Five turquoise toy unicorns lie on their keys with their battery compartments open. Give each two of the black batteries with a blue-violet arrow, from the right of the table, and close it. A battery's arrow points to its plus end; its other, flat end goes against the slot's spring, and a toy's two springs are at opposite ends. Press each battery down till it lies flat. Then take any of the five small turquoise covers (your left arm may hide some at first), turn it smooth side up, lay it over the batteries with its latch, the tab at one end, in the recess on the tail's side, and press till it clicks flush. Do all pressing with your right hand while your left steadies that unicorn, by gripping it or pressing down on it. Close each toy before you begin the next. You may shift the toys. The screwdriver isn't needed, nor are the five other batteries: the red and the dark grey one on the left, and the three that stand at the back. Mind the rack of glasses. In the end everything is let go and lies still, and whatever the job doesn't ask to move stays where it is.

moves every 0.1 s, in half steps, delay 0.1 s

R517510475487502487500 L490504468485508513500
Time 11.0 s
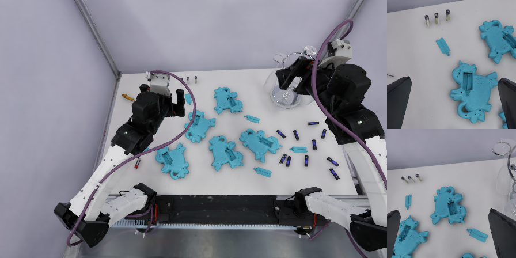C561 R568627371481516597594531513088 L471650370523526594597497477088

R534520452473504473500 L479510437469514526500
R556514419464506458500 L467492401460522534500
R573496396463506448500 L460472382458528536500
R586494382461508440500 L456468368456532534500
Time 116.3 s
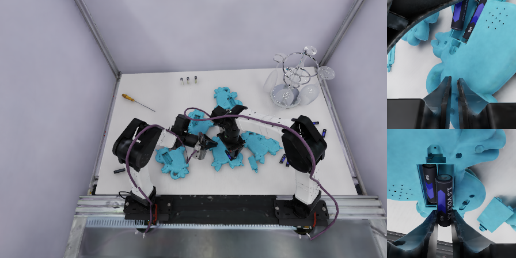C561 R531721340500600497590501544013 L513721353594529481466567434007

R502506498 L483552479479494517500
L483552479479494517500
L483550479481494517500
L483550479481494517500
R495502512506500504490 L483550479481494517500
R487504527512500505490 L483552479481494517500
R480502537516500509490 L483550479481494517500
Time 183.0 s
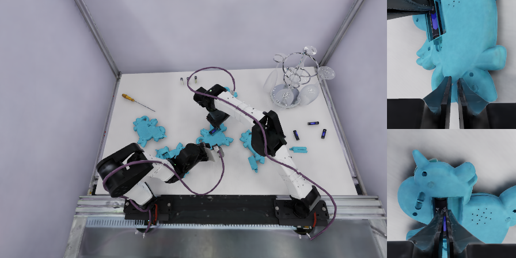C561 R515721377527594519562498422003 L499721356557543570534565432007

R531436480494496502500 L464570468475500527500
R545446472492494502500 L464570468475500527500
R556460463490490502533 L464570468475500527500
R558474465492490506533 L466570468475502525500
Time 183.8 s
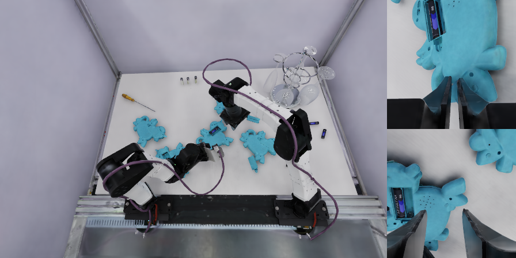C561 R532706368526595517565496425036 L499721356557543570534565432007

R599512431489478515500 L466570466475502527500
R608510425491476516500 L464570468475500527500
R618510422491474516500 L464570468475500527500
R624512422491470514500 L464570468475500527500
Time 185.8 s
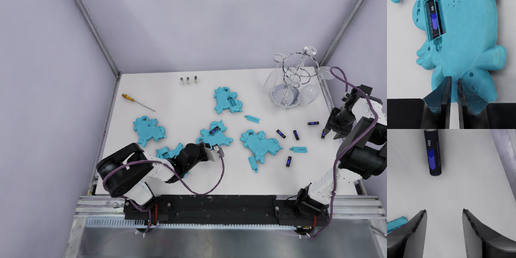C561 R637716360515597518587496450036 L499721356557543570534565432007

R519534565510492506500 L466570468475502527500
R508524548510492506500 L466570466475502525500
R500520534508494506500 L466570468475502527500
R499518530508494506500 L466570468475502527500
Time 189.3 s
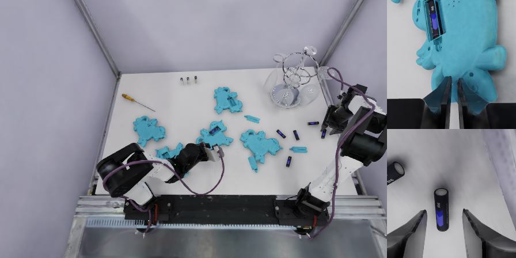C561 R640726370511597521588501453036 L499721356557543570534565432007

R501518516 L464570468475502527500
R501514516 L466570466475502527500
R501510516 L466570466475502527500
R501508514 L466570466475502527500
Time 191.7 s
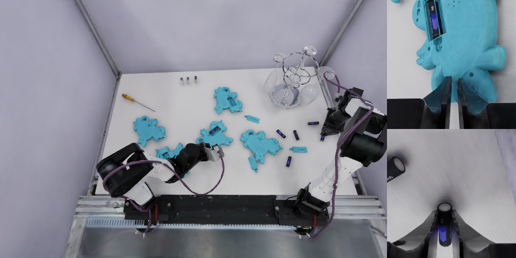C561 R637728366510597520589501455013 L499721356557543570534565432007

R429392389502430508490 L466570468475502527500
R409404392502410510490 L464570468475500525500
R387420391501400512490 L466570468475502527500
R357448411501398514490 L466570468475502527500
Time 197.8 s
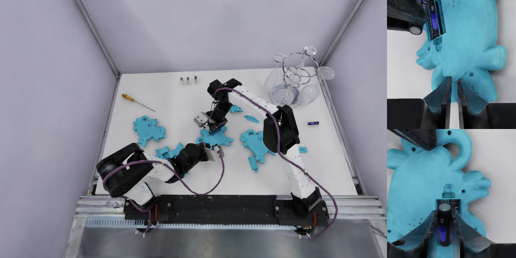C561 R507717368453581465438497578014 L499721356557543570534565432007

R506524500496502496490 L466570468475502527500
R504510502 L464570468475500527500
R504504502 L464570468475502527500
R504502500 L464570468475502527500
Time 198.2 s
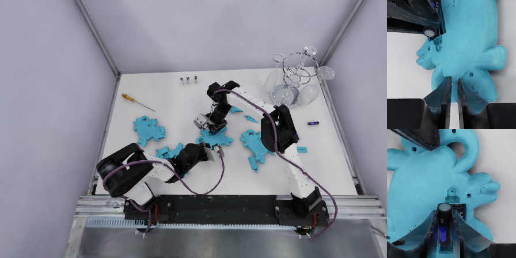C561 R507721368455581463437500578014 L499721356557543570534565432007

R504502500 L464570468475502527500
R504504498 L466570466475502525500
R504502498 L466570466475502527500
L466570466475502527500
L466570468475502527500
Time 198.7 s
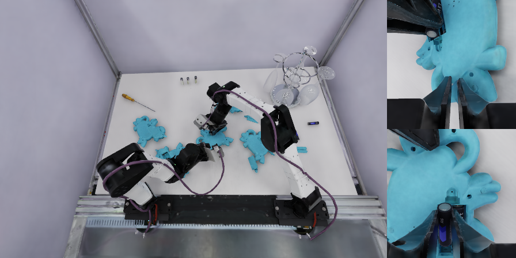C561 R507721368455581464438500578014 L499721356557543570534565432007

L466570468475502527500
L464570468475502527500
R502496500 L466570468475502527500
R500496500 L466570468475502527500
R500496500 L466570466475502527500
R500496500 L466570466475502527500
R502496500 L466570468475502527500
R502496500 L466570468475502527500
R500496500 L464570468475500527500
R508500506504498494490 L466570468475502527500
R517506511507498488490 L464570468475502527500
R519506515509498488490 L464570468475500527500
R519506515509498488490 L466570468475502527500
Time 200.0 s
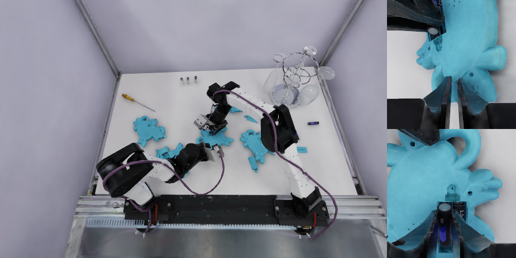C561 R508722368457583465438501578014 L499721356557543570534565432007

R513504513508500492490 L466570466475502527500
R508500510506498494490 L464570468475502527500
R504500506504500498514 L466570468475502527500
R500498502500500500508 L464570468475502527500
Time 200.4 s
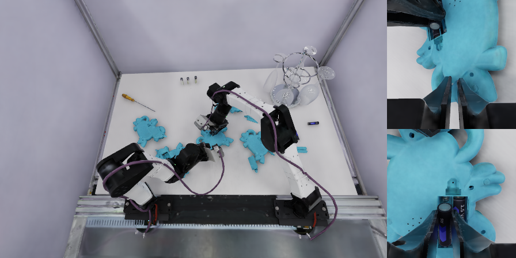C561 R509723369459585466438501578014 L499721356557543570534565432007

R496482502502500504507 L466570466475502527500
R490466500502500508500 L466570466475502527500
R486460501505498512500 L466570466475502527500
R482452503505498514500 L464570468475502527500
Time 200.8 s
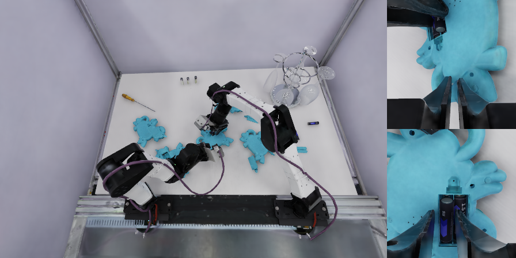C561 R510723369460585466438501578021 L499721356557543570534565432007

R482452505505498516500 L464570468475502527500
R482456505505498514500 L464570468475502527500
R482460505505498514500 L466570466475502525500
R482462503505498514500 L466570466475502527500
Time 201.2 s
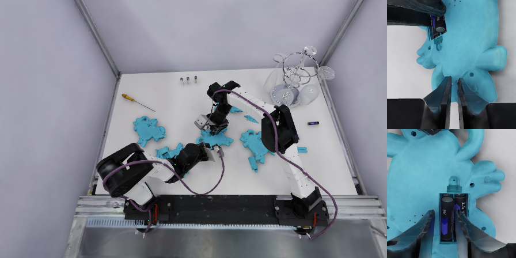C561 R510722369459585467438501578021 L499721356557543570534565432007

R482462505505498514500 L466570466475502527500
R482464505505498514486 L466570466475502527500
R484470503505498512486 L464570468475502527500
R488490501500498506490 L464570468475502527500
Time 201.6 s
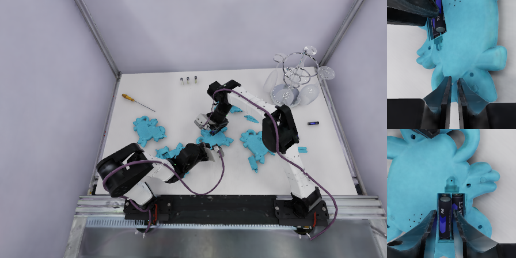C561 R509719369457584467438499578011 L499721356557543570534565432007

R494510500 L466570468475502527500
R498528498496500498500 L466570466475502525500
R502540496492500496500 L466570466475502527500
R508554498492500492500 L466570468475502527500
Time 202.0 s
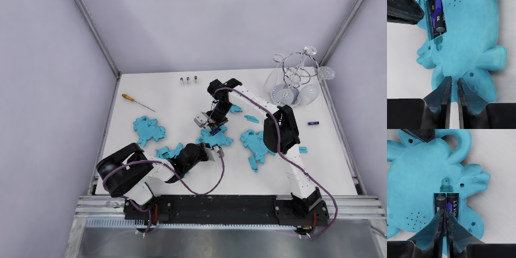C561 R508717369455583468438496578003 L499721356557543570534565432007

R514566499489500489500 L466570466475502527500
R522592497489500481500 L466570468475502525500
R534614492487498475500 L466570468475502527500
R544626492488498469500 L464570468475502527500
R554630489490498464500 L466570466475502525500
R552618489490496466500 L466570468475502527500
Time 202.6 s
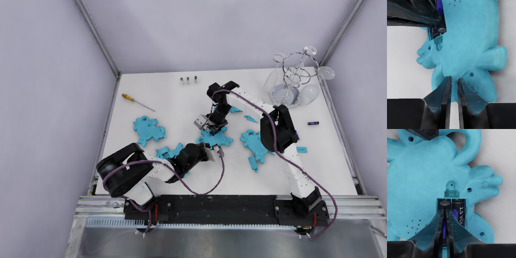C561 R509722369458584465438501578003 L499721356557543570534565432007

R550618490490498468500 L466570466475502527500
R543608488491498470500 L466570466475502525500
R543606486491498470500 L466570466475502527500
R543606486489498471500 L466570468475502527500
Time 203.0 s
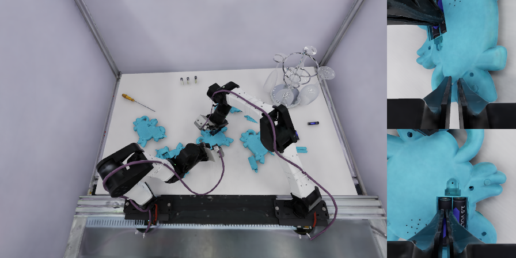C561 R509724369459584465438502578003 L499721356557543570534565432007

R543606486491498470500 L466570468475502527500
R543606488491496470500 L464570468475502527500
R543606486491496470500 L466570468475502527500
R529568489491498480500 L466570468475502527500
R513530489494498490500 L466570466475502525500
R500492492496498498500 L466570468475502525500
R488456495500498506500 L466570466475502527500
R498442494498508500500 L466570466475502527500
R510436494496520492500 L466570466475502527500
R535444482495546476500 L464570468475502527500
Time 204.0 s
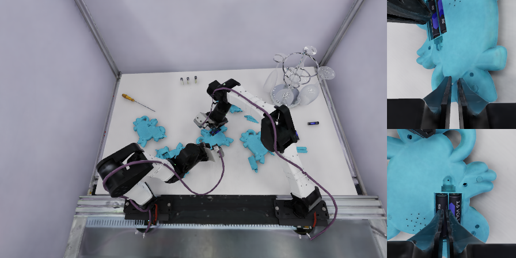C561 R509718370457584467439500579003 L499721356557543570534565432007

R555454475494570462500 L464570468475502527500
R580476462496590452496 L466570468475502527500
R590496460498600450500 L466570466475502527500
R594516459500606452500 L466570466475502525500
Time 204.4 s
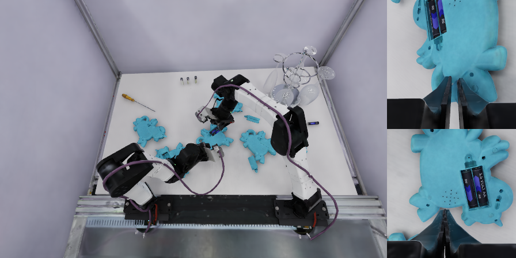C561 R517708364460588475465511593000 L499721356557543570534565432007

R590524464504610454500 L466570468475502527500
R587528468508612460500 L466570468475502527500
R587528472512616463500 L466570466475502525500
R585536474517614471500 L466570468475502525500
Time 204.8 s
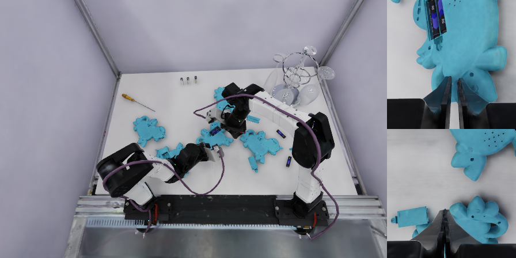C561 R532707354471595490516516597000 L499721356557543570534565432007

R583544480521614475500 L466570468475502527500
R568558491521600481500 L466570466475502527500
R550568502521586485500 L468570466475502525500
R533574510515560487500 L466570468475502525500
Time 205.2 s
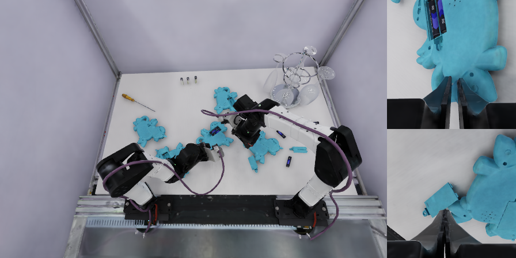C561 R543710345479598505560509579000 L499721356557543570534565432007

R525576511511538487500 L464570468475502527500
R515558515510522490500 L466570468475502527500
R511542519510514492500 L468570466475502525500
R509530520510510492500 L466570466475502525500
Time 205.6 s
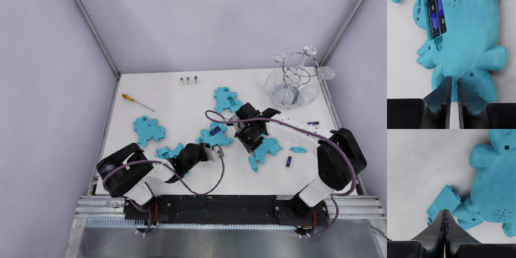C561 R546717343483598510573506568000 L499721356557543570534565432007

R511528517508508492500 L466570468475502527500
R515530513506506490500 L466570468475502527500
R515530511506504490500 L466570466475502527500
R514526509504504490500 L466570466475502525500
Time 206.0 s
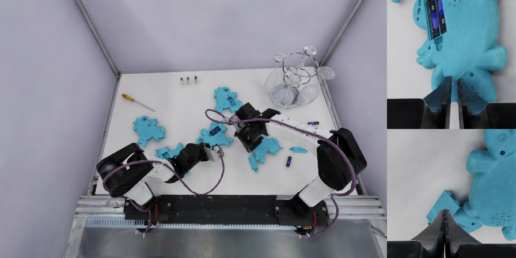C561 R546718344483598513575504566000 L499721356557543570534565432007

R510520510502504492500 L466570468475502527500
R506514506 L464570468475502527500
R504508502 L466570468475502527500
L466570466475502525500
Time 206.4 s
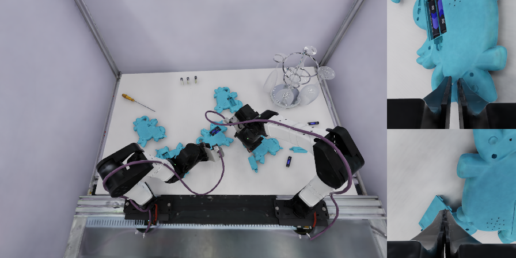C561 R547720346487598515576500565000 L499721356557543570534565432007

L466570466475502527500
L466570468475502527500
L466570468475502525500
L466570468475502527500
L466570466475502527500
L468570466475502525500
L466570468475502525500
L464570468475502527500
R500514498 L466570468475502527500
R502528500 L466570466475502527500
R502538500 L466570466475502525500
R498540504 L466570468475502527500
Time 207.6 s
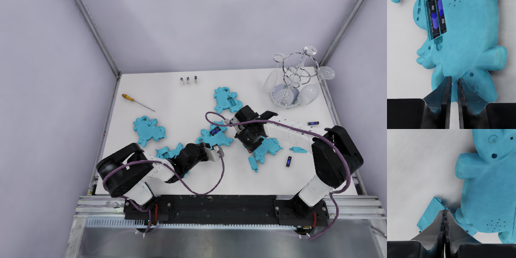C561 R548723345488598513577500564000 L499721356557543570534565432007

R492532508 L466570468475502527500
R489526513504498506500 L466570466475502527500
R489518511504498506500 L466570466475502527500
R490512506504496504500 L466570468475502525500
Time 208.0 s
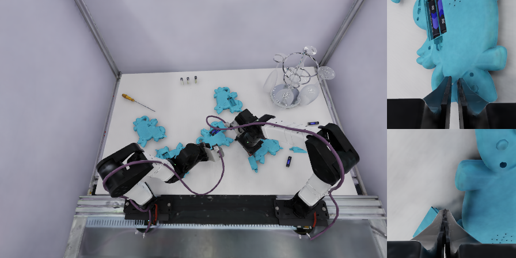C561 R549728344489599512577500564000 L499721356557543570534565432007

R494504494504496504500 L464570468475502527500
R495502484504496504500 L466570468475502527500
R499498476 L466570466475502525500
R497490472506498506500 L466570466475502527500
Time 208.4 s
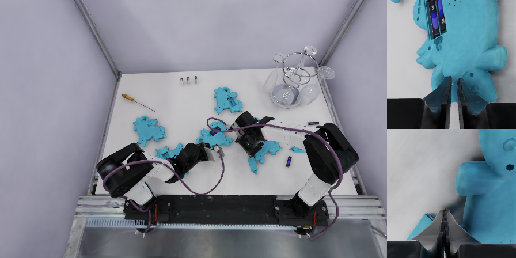C561 R550730343489599512577500564000 L499721356557543570534565432007

R496490464504498504500 L466570468475502527500
R496490462 L466570466475502525500
R496492462 L466570468475502527500
R500492462 L466570468475502527500
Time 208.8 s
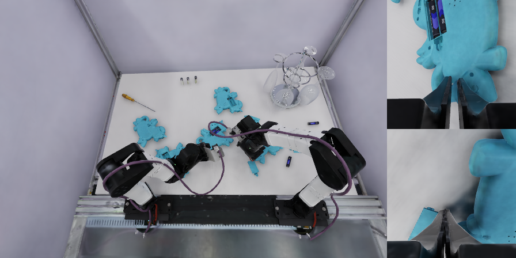C561 R550730339488598513577500564000 L499721356557543570534565432007

R500492466 L466570466475502527500
R501494470 L466570468475502527500
R499494478 L466570468475502527500
R497494484 L464570468475502527500
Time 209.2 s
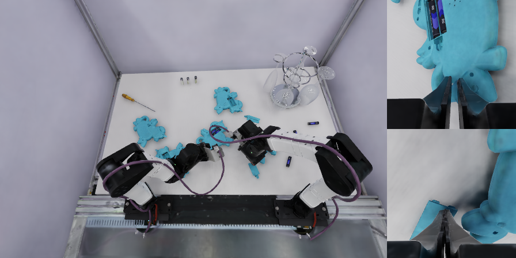C561 R551730334488598513577501564000 L499721356557543570534565432007

R496480492 L466570468475502525500
R496466498 L466570468475502525500
R496448500 L466570466475502527500
R492432502 L468570466475502527500
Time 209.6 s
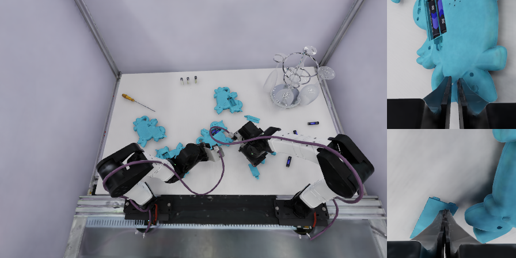C561 R552729332489599512577501564000 L499721356557543570534565432007

R492438498504512504540 L468570466475502525500
R495454486502526502540 L464570468475502527500
R505474472500538500540 L464570468475502527500
R508482466498544496520 L466570468475502527500
